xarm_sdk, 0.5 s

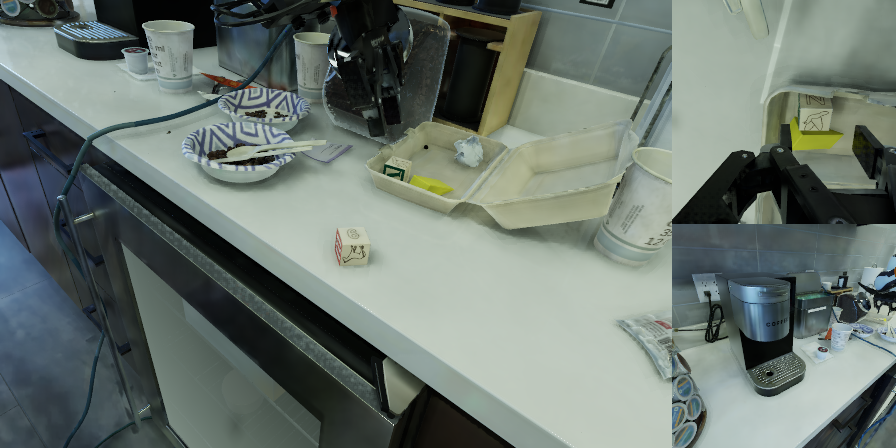R 677 -375 84, 7 -37 -93, 97 22 -2, 51. Camera 206 -681 299, 65 51 -57, 66 -74 9
arm.set_servo_cartesian([677.3, -374.7, 83.9, -178.9, 21.9, 103.2])
arm.set_gripper_position(492)

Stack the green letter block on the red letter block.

arm.set_servo_cartesian([681.6, -390.4, 47.3, -180.0, 21.9, 103.5])
arm.set_gripper_position(488)
